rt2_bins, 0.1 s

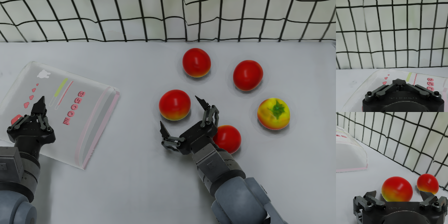R 541 -45 45, 86 31 -41, 45 -84 31, 94. L 560 248 94, 94 -8 -34, -9 -100 0, 0. Camera 110 6 941, 43 -3 -90, -6 -100 0

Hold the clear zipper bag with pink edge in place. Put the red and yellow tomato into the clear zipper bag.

0 132 130 126 128 128 128 25 128 128 126 128 128 128 255
